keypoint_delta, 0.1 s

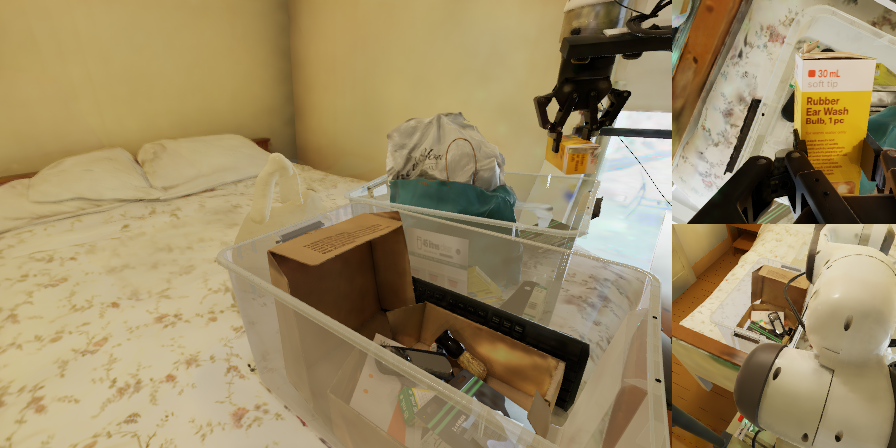R 430 119 606, 8 100 -1, -96 8 28, 41. Camera 449, -1 41 91, 100 2 0

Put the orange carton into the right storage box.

R511538529500499498512501506
